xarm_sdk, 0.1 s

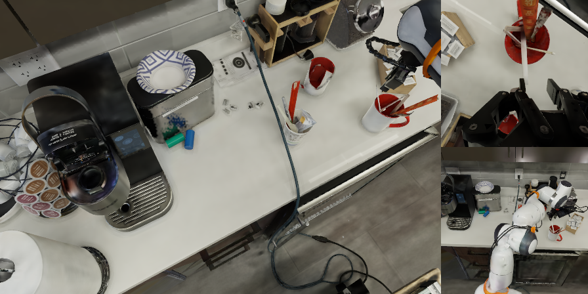R 615 -325 201, 7 5 -100, -53 85 1, 39. Camera 334 342 902, 39 -19 -90, -43 -90 0
arm.set_servo_cartesian([614.7, -325.4, 201.5, 179.6, 4.8, -148.3])
arm.set_gripper_position(372)

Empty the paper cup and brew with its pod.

arm.set_servo_cartesian([623.5, -332.6, 198.1, 179.0, 2.9, -145.8])
